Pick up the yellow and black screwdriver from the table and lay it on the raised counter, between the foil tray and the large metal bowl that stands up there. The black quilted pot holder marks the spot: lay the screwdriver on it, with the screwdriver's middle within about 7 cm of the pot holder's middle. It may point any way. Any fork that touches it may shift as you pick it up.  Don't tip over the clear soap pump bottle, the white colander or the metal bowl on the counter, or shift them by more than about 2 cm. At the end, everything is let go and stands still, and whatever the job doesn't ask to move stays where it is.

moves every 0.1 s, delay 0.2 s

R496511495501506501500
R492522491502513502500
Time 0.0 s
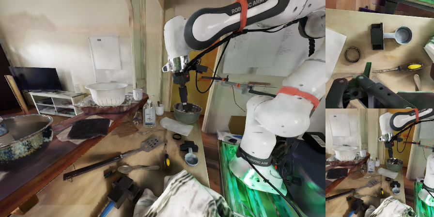C522 R529547371525597497484501401087e627459343

R486538483503525503491
R482551477504535505491
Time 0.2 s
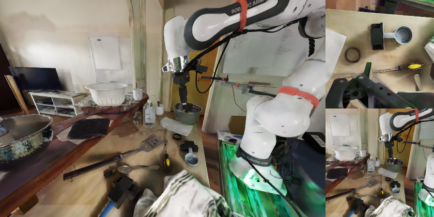C522 R529547371524597497482502402087e627459343

R481555476506542505489
R482555477506545505500
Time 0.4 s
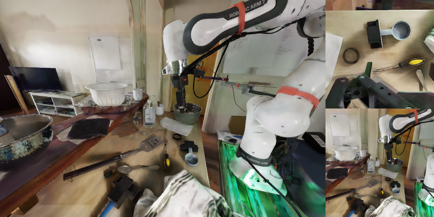C522 R526552369522597496470503405082e625459343

R483551479506546506492
R484548480506547506500
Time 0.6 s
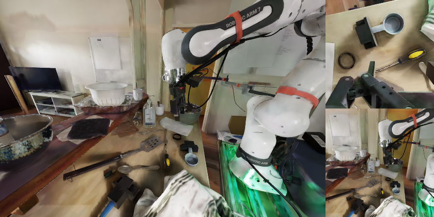C522 R524558366520598495456504410078e623459343

R484547481506547506492
R485547481507547506495
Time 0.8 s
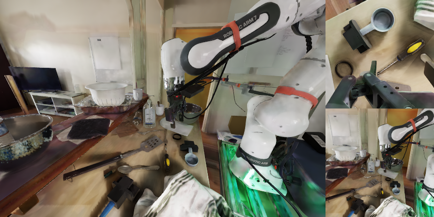C522 R520568361515599494433505426072e620458342

R484550480507547506492
R484553480506547506500
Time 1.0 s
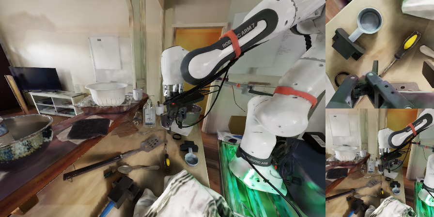C522 R517574358510599494418505444067e617458342

R486555483505543506493
R489556486504538505500
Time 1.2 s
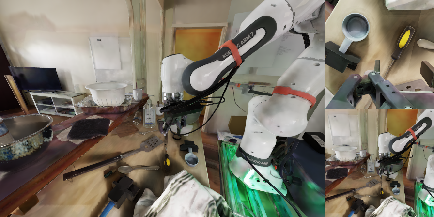C522 R515579356507600496409505459064e615458341

R493550492502526503491
R496544497501515501500
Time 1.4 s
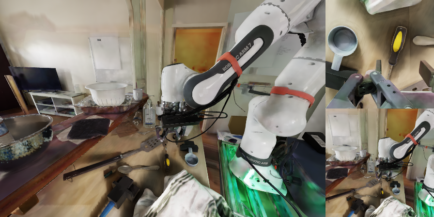C522 R512587353503600498402502480061e610458342

R498529501501507500500
R499516503501504500500
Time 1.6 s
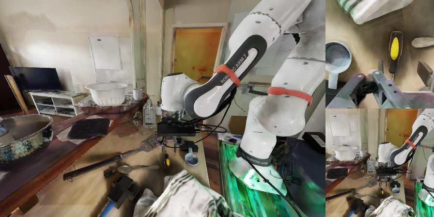C522 R510596350500600499400500497054e603458344

R500507503
R499501503
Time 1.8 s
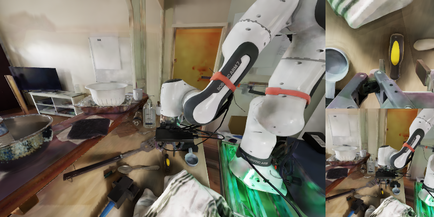C522 R510601350501600499400501501051e599459346

R499499502
R499499503
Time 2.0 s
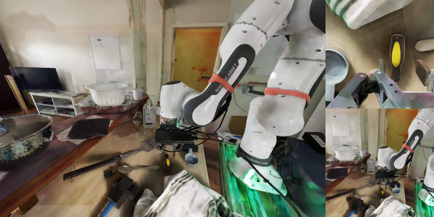C522 R510602350501600498400501501051e597459346

R500499502
R500499502
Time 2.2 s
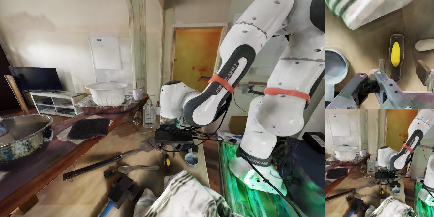C522 R510602350501600499400501502051e597459346

hold
hold
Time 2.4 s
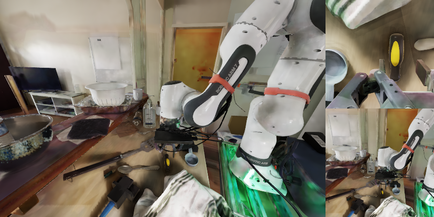C522 R510602350501600499400501502051e597459346

hold
hold
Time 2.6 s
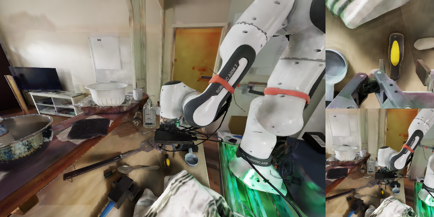C522 R510602351500600500400500502051e597459346

R500508503
R500518505500499500500
R500527505
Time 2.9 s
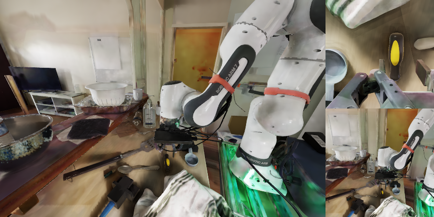C522 R510602351500600500400500502051e597459346

R501534502499498500500
R501535500
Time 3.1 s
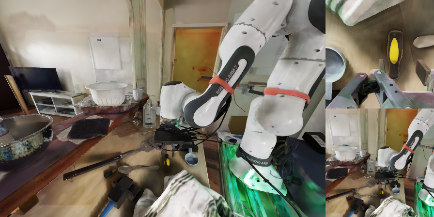C522 R509603352500600501400500502051e596459347

R501533498
R501526498
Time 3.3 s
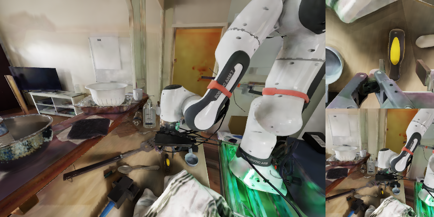C522 R509606353499600502400499501051e594459348

R501520498
R501514500
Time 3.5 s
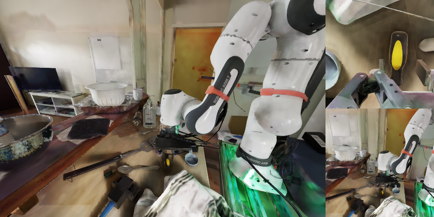C522 R509611352499600501400499500051e589461351

R500510501
R500507502499501499460
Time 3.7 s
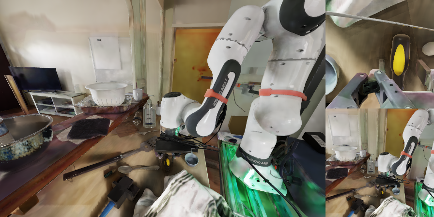C522 R510614352499600501400499500051e586461353

R500506502499501499460
R499505502499501499460
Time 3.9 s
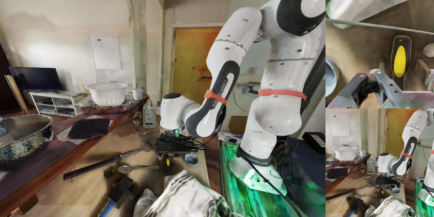C522 R510614352499600500400499500050e586462353

R499505501499501499461
R499504501499500499471
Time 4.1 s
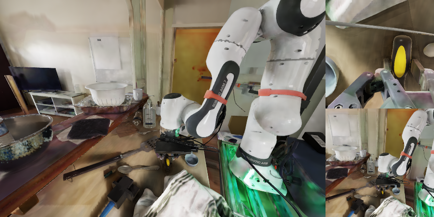C522 R510614352499600500400499500033e586462354

R500504500499500499473
R500504499499500499474
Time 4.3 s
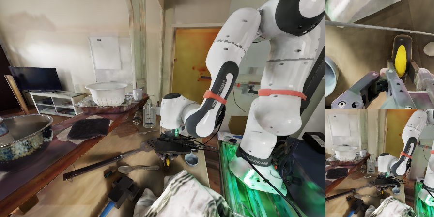C522 R510615352499600500400499501026e585462354

R501504499499500499473
R501504499
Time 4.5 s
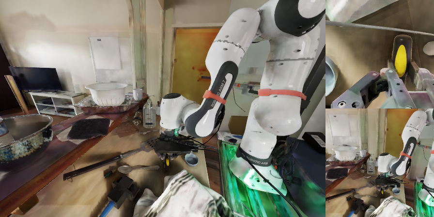C522 R509615352499600500400499501026e585462354

R501504498
R502504498
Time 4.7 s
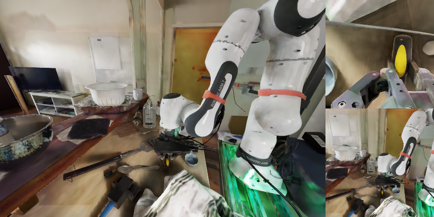C522 R509615353499600500400499501026e585462354

R501503498
R502503498
